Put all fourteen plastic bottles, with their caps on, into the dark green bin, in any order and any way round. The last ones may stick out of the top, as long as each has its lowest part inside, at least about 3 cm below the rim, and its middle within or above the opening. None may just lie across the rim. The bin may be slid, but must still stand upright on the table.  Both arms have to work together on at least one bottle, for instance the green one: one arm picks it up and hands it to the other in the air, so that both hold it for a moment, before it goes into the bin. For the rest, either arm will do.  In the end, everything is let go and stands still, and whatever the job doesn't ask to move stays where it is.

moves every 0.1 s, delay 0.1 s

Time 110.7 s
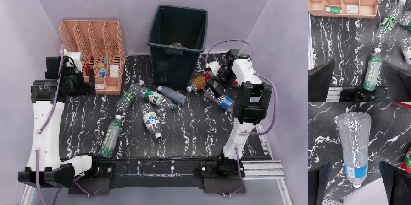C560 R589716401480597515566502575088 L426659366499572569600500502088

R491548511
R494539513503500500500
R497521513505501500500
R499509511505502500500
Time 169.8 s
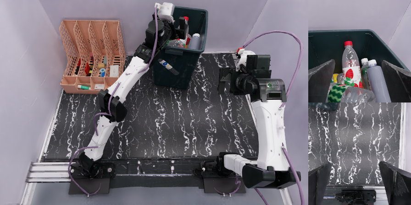C560 R579660369496572569600503504088 L526636442548489587585484451088

L498502501
L498502501
hold
hold
hold
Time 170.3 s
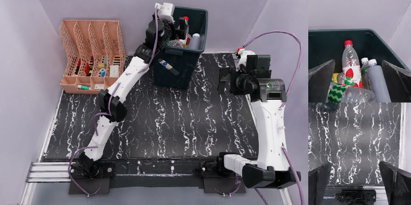C560 R579660369496572569600503504088 L526637442548490587586484451088

L500497499
L499494498
L499492498
L499493498
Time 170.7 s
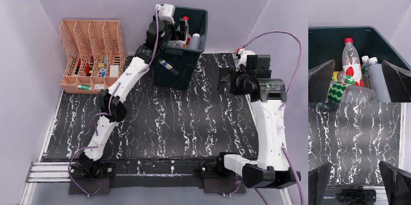C560 R579660369496572569600503504088 L526639442548491587586484451088

L499492498
L499492498
L495492493501501504500
L492491488500503510500
L475490475496504517500
L461490463492506524500
L438503452484505526500
L420510448478502524500
